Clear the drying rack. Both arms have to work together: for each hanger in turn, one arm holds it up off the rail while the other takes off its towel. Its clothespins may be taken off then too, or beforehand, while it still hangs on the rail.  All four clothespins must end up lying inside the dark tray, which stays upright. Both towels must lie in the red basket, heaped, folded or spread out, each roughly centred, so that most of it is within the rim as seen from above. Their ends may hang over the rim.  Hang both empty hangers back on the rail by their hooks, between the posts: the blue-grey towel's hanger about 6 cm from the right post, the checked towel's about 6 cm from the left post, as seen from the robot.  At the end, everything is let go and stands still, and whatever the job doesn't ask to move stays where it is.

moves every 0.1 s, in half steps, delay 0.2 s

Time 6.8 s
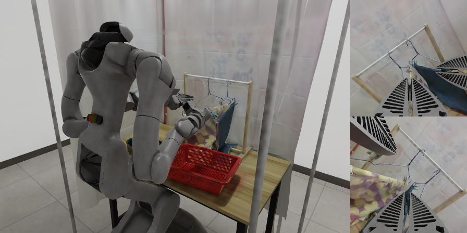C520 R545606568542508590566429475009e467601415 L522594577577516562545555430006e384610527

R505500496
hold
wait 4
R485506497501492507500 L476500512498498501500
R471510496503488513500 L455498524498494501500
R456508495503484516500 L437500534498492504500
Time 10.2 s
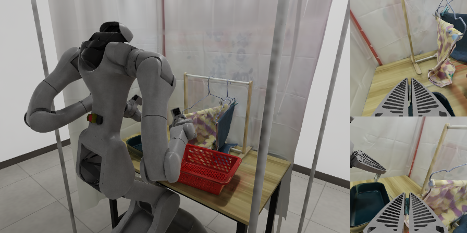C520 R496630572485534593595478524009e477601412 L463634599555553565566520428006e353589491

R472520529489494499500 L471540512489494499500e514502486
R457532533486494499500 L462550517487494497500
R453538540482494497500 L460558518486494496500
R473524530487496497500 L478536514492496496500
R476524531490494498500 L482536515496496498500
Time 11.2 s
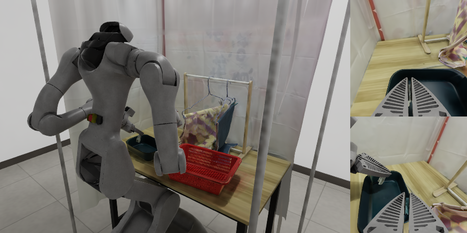C520 R475648585477557579591483539009e483610435 L446660605550565558573505431006e357590488

R449544527498488486500 L490544516
R471526522499492490500 L495526512
R477526519504492489500 L499516508
R470534517506490485500 L501512507
R468538514506488485500 L501510507
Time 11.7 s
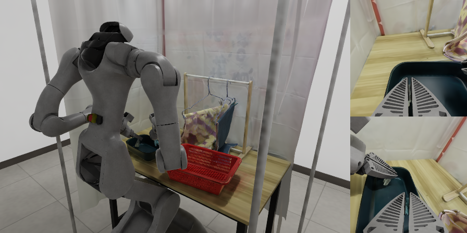C520 R466658589475560576586477546009e484611441 L444669607550565557573505432006e357591490

R478528514505492488500 L499506508
R483524511504494492500 L499502508e492500509
R485520507503494495500 L499498508e491498508
R489516509503496495500 L501498507
R490512506503496495500 L501498504
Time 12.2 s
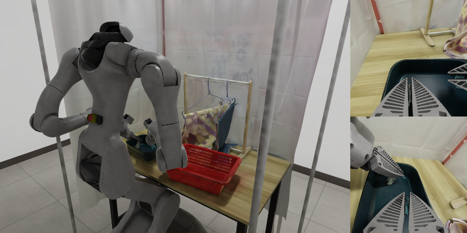C520 R460666591475560576580469551009e484611442 L444671607550565557573505431006e357591490

R491510505502498496500 L501496504
R492508506502498496500 L504496505
R494504505 L504496505
R495504504 L503498503
R495506504
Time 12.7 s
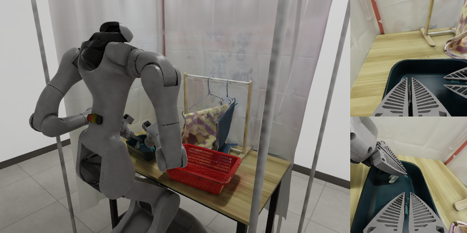C520 R458669592476561576579467552009e484611442 L444672608550565558573505431006e356591491

R495508504
R494504502502498499540 L500500500499498498540
R494500502502498499540 L500500500499498498540
R496498501502498499528 L498500501500500500529
R496498501502498499507 L498500501500500500509
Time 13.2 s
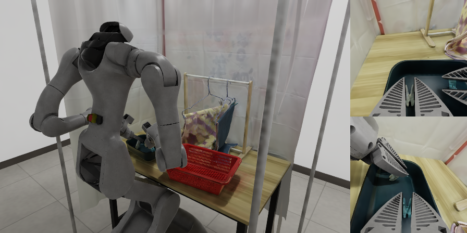C520 R458671592476560576578466552032e484611443 L444671608550564558573504432031e356591491

R497498503
hold
hold
hold
hold
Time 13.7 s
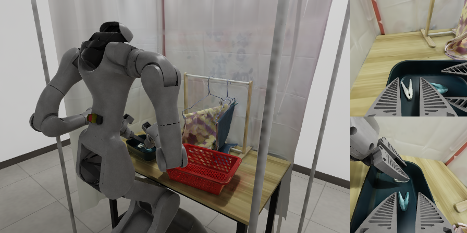C520 R458670593475560576578465553049e484611442 L444671608550564558573504432049e357591491

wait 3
R500476497503498497500 L503476500499498496500
R502452496507498496500 L503452500501496492500
R510430487517496496500 L510424502498492486500
R513420476523492496500 L517410501496490483500
R530412467530492496500 L528398505493490480500
R532408460533492496500 L535396507494490477500e519510497
R535414452533494499500 L543404514495492478500e519518510
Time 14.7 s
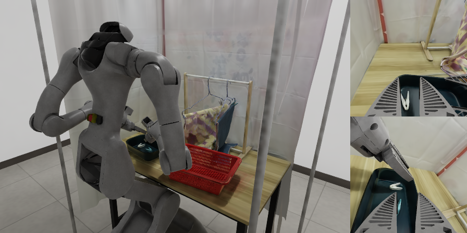C520 R460654591474549583574455550049e488610434 L447655609554559560577495436049e359591487

R541416452531496503500 L541418515496494483500
R542432460522502508500 L539442512498496486500
R541446468513506513500 L533460511499498490500
R543450474509506514500 L532472507499500493500e503516526
R549450477506510516500 L534474506499502493500e499514530
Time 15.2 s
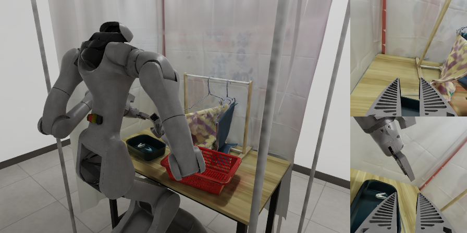C520 R470633582472526592574445538049e496603417 L457635612560552561578480440049e365595489

R551452480504512520500 L529480507500504494500
R553454482502512522500 L528482508499502496500
R537470488502508514500 L519490505
R534468487502510514500 L522488505499502496496e500508521
R548458486503512519500 L528484505499502493500e496508524
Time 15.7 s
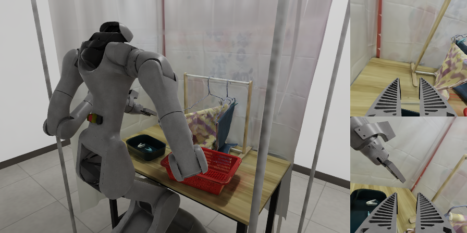C520 R483621578477518596585456529049e497599410 L464630614563549560576475440049e367599494

R557454484502514522500 L526486509500502494500
R537470488502510514500 L518490506
R538470492502510514500 L522488505500502497500
R555462493501514520500 L529486504499504496500
R562458493501516520500 L534482506498504494500
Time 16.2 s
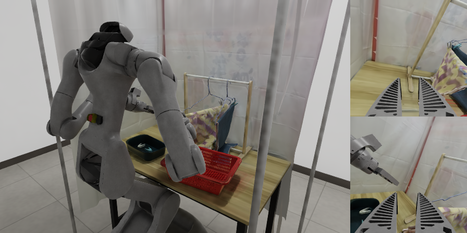C520 R493612575483513598592467520049e494597406 L470626615567546559574472439045e368601499

R562466505500520518500 L534482506499502493500
R565472518500522518500 L532480507499502493500e505510527
R565472521500522516500 L532482507499502493500e500508531
R565474531501524510506 L527482511502502496500
R566480541501524510506 L529482510500502494500
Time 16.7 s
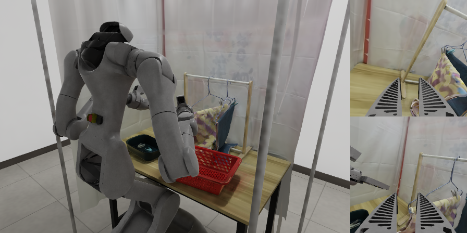C520 R507604577497511599598483505049e490599408 L478621616571542557570466437045e372604504

R561482548501524510500 L534478506499504493500
R543486532501516504500 L523488502
R543488532501516504500 L521490503500502497500
R553492539498522507500 L527488504499502496500e502506524
R563488547499524508500 L531484506498502494500e504506530
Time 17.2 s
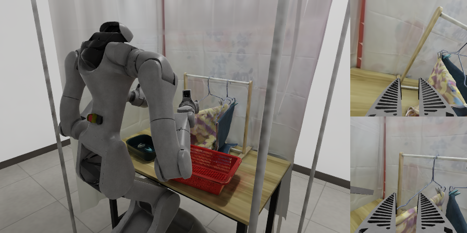C520 R521600585514511598599490487054e486605420 L484617619574539556568464436045e375607509

R544488534501516504500 L519488507
R543490532500516506506 L521488506500502497495
R546492537498520507506 L525488502500502497495
R546488537501518507500 L525488502499502496500
R539488530502514506500 L520492502e500502518
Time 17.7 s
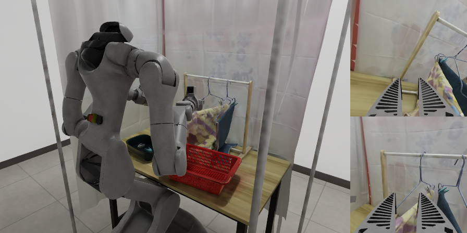C520 R533598594530513595595495471057e483610435 L489613620576536554565460435041e376608514

R523494518500508503500 L511496501e492498515
R517496514500508503500 L508496504502502499500
R519498513500508503500 L510494502
R517498514500508503500 L511494501
R516498513498506501500 L511494501
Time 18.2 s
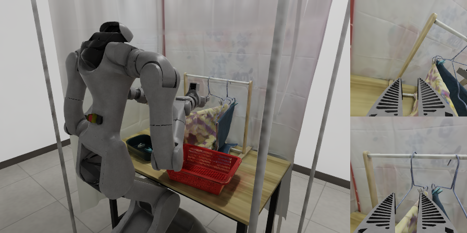C520 R540597600539514591592499461058e480611446 L493612621577535553564459435040e377608517

R512500511498504501500 L508496501500500497500
R512500508498504501500 L506500498
R509500508500504503500 L506498498e489498509
R507500505 L506500498e487498513
R507500505498504501500
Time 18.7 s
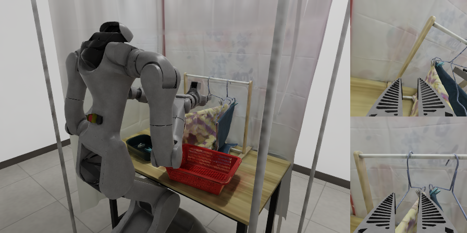C520 R543596603543515589590500457058e479611452 L495610621578533553563458435040e378609518

R509500505 L504502499
R505500503 L504500499
hold
R503504500
R503504500 L500502497
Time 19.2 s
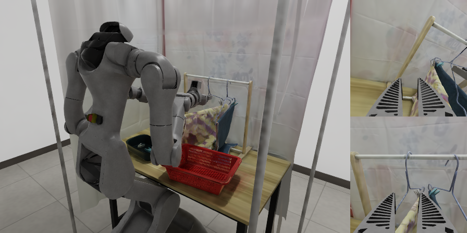C520 R545596604544515588589500455059e479611454 L496610622578533553563458435040e377608520

L500502497
L502502496
hold
hold
hold
